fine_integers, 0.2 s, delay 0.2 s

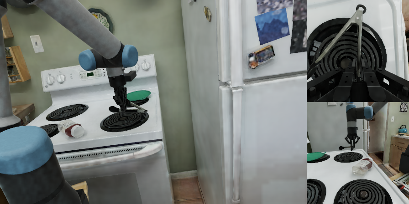R 485 -186 86, 1 0 -100, -96 28 -1, 8. Camera -404 -271 420, 93 -6 -35, -12 -98 -14
48534,-18588,8610,-18777,25152,-93,841

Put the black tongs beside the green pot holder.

65920,-11611,7300,-16495,26684,63,7
